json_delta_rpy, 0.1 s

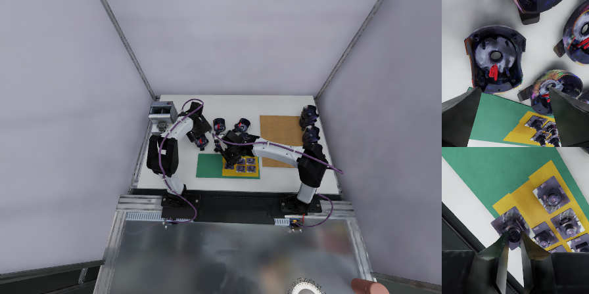R 189 57 100, 15 42 -89, 78 -60 -16, 15. L 360 217 89, 37 0 -93, 55 -81 22, 84. Camera -182 57 966, 47 5 -88, 4 -100 -3

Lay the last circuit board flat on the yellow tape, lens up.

{"right": {"position": {"x": -2.5, "y": 0.6, "z": -11.6}, "rotation": {"roll": 0.3, "pitch": -0.3, "yaw": 0.8}, "grip": 0.00}, "left": {"position": {"x": 2.0, "y": 1.4, "z": -1.1}, "rotation": {"roll": 0.2, "pitch": 0.8, "yaw": 0.7}, "grip": 0.97}}
